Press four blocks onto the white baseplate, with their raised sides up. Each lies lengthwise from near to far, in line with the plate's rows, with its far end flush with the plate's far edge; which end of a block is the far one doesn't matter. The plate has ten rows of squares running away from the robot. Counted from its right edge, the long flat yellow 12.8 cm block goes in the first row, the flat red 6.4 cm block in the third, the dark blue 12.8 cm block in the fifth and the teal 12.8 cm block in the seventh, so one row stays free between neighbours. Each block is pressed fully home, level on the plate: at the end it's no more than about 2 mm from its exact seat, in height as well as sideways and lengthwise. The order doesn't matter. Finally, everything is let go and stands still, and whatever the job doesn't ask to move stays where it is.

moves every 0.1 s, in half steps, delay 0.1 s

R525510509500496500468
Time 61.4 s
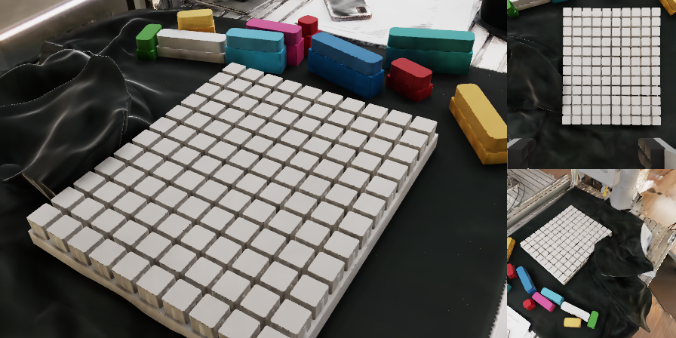C540 R466527349499600502584502445078e406441251

R550518520500492500468
R575528528500488500484
R593538532496486500506
R599542533494486499500
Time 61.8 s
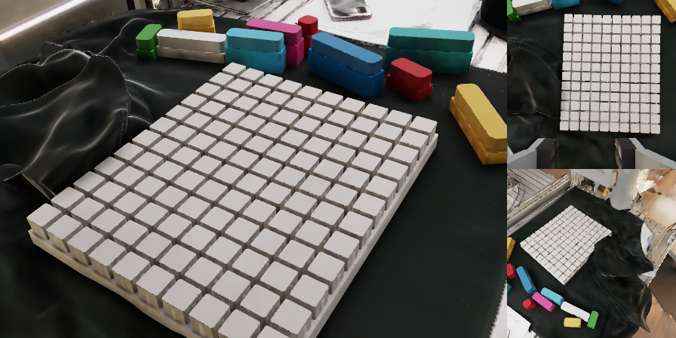C540 R471528351499600504585503448045e409440254

R603546535492484501500
R603548537494484501500
R605546538494484499500
R605548538494484499500
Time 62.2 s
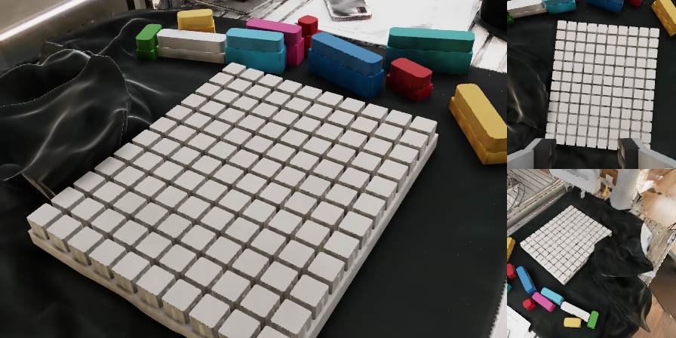C540 R484533356499600504589503454046e417436266

R605548538494484499500
R603550537494484499500
R603552537494484499500
R603552537494484499500
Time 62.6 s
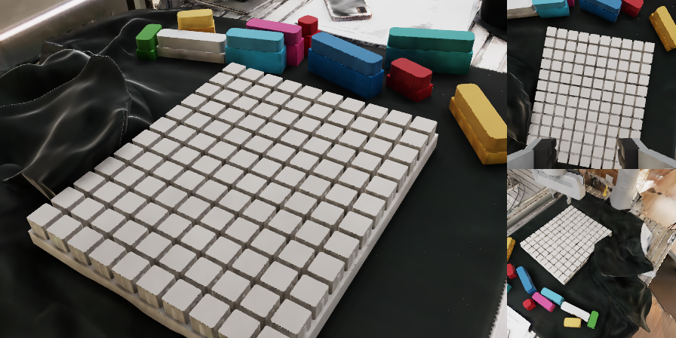C540 R497538360499600503592502460046e427434278

R600552539496484500500
R600554539496484500500
R598556541498484502500
R596556541498486502500
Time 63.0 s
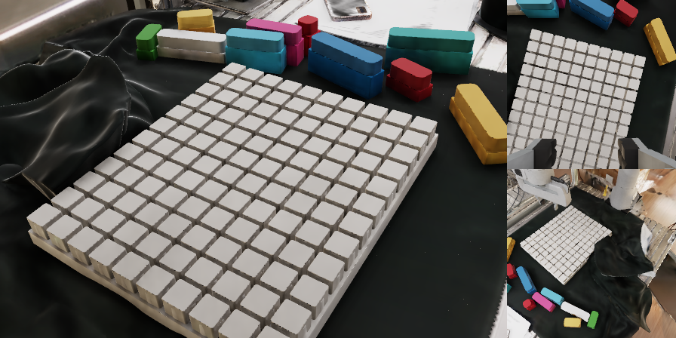C540 R510544365500600501595500468046e436436290

R596558541500486502500
R598560541500486502500
R596560541500486502500
R596564541500486502500
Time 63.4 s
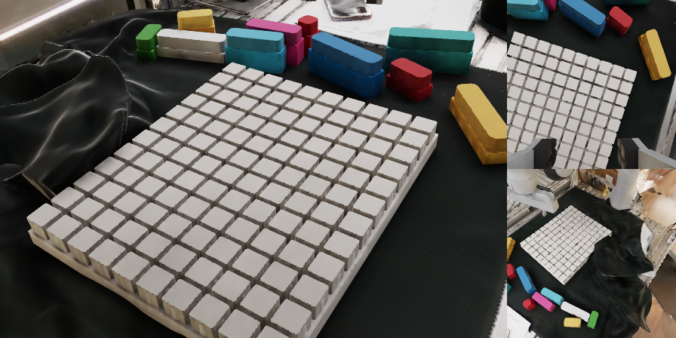C540 R522550370500600501597500475046e444440301

R596564541500484502500
R594566541500484502500
R594568541500484502500
R592570542500486502500
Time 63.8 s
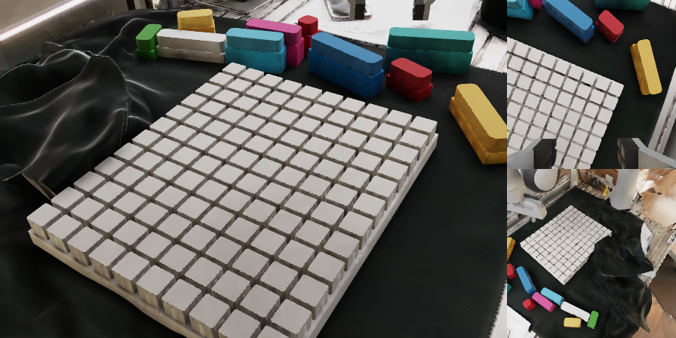C540 R534557374501600500598499482046e453447310

R590570542502486502500
R588572544502486504500
R588574542502486504500
R586574542502486504500
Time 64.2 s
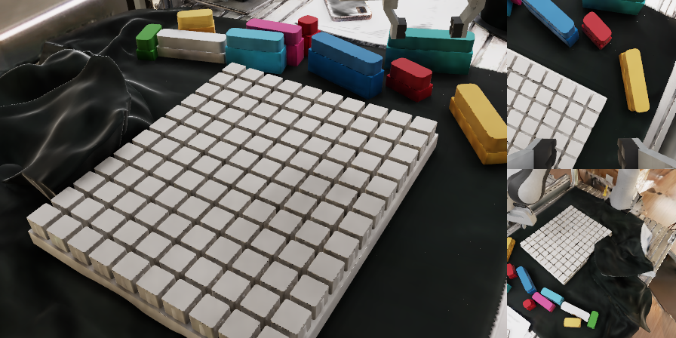C540 R546565378502600500599498489046e461455318

R584576539502484504500
R580578539501484506500
R574576536501486506500
R559562531501490506500
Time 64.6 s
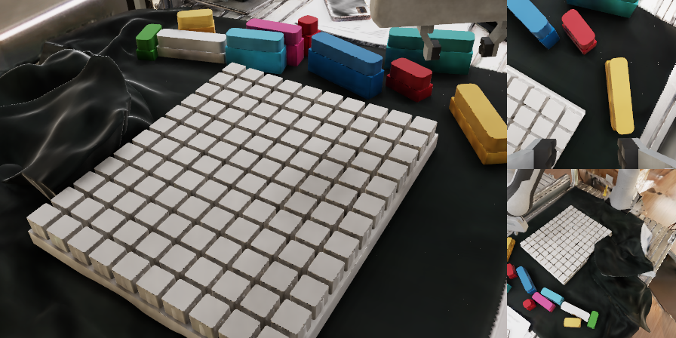C540 R556573382502600499600497495046e469464323

R549556528501492506500
R542548525501492506500
R538544524501492506500
R532540520501492506500
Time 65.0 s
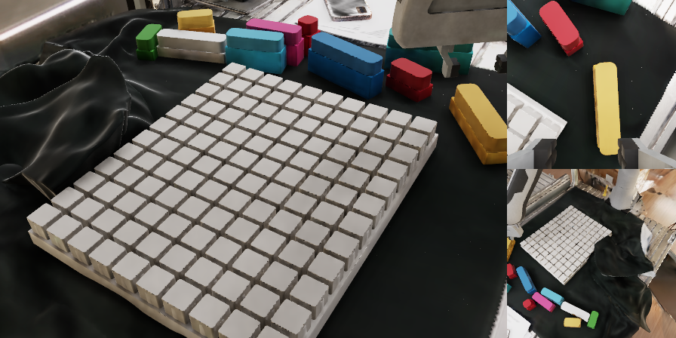C540 R564581385502600499600498500046e475474326

R528536517501494506500
R525532513503496506500
R523530513504496504500
R519528510504496504500
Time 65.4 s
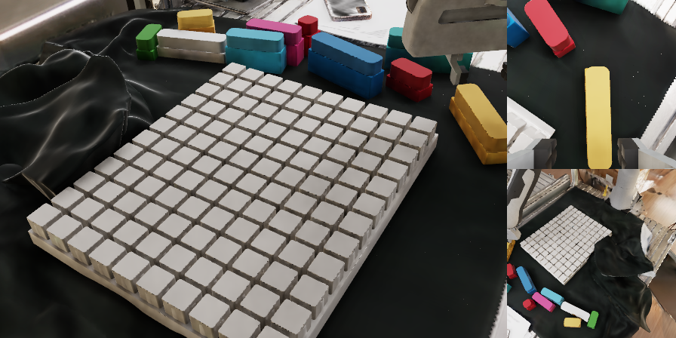C540 R567585387502600499600498503046e478479328

R519528510502496504500
R517526510501496506500
R513522507501496506500
R509518507501498506500
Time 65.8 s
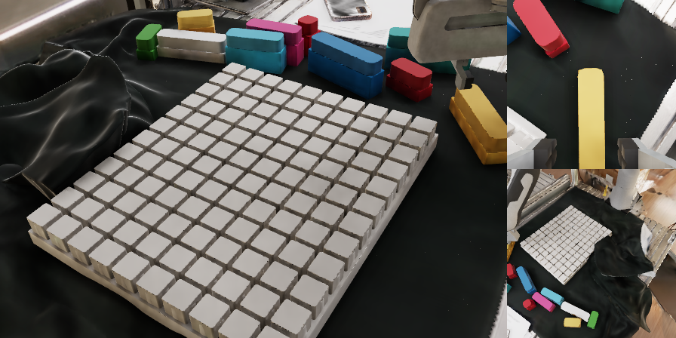C540 R569587388502600499600498504046e480482328

R508514505
R504512504
R504512502
R502512502
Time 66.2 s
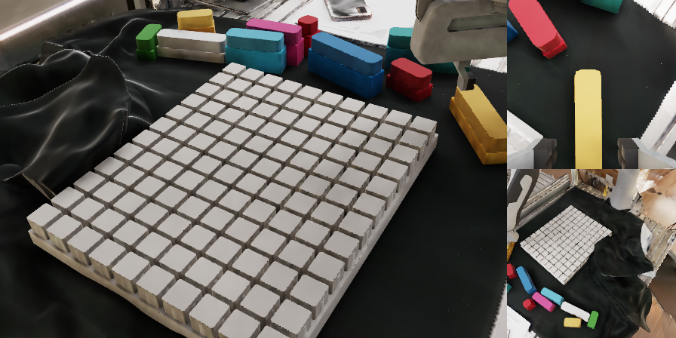C540 R570587388502600499600498505046e480484328

R504512502
R504508502
R502504502
hold
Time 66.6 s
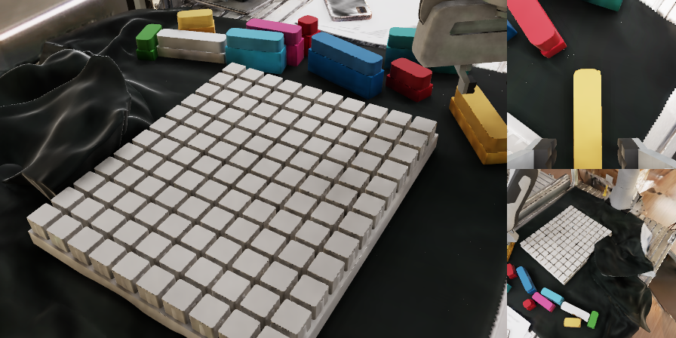C540 R570589388500600499600500505046e481485328

hold
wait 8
R498518498
R496532500
R496544500
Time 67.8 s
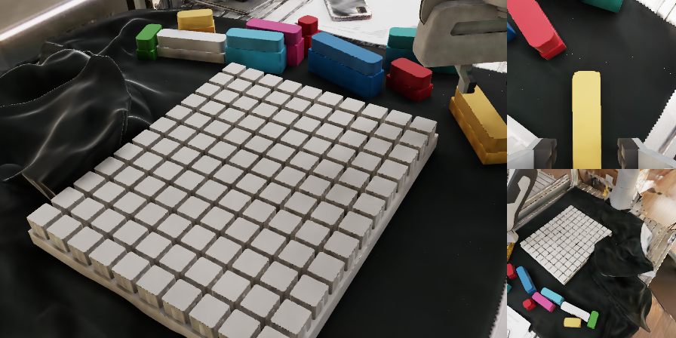C540 R570589389499600500600501505046e482486328

R498542502
R502538504
R507532507
R509528507505498494500
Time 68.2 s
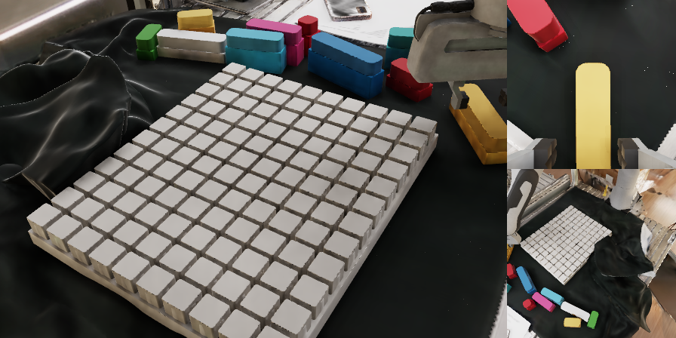C540 R569595388498600498600502505046e482488329

R511526509505498494500
R511522509
R509522507
R511524507
